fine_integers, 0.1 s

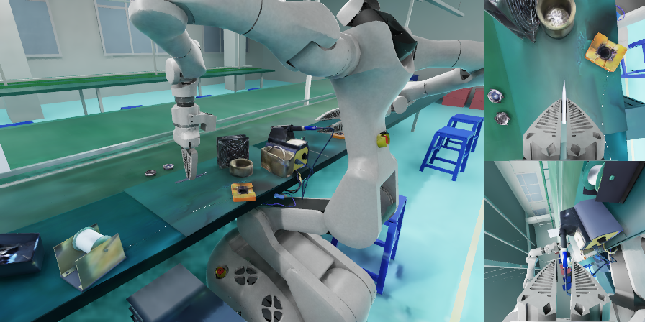R 152 -160 189, 47 86 -17, -28 -4 -96, 35. L 375 289 61, 2 0 -100, -98 20 -2, 8. Camera -287 745 462, 62 -67 -40, -73 -69 1
15170,-16032,18856,-16315,6224,-2016,3528,37497,28914,6099,-19765,24238,-169,831

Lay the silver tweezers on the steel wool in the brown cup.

15179,-16026,18871,-16312,6223,-2014,3646,37386,29064,7134,-19815,24173,-148,119
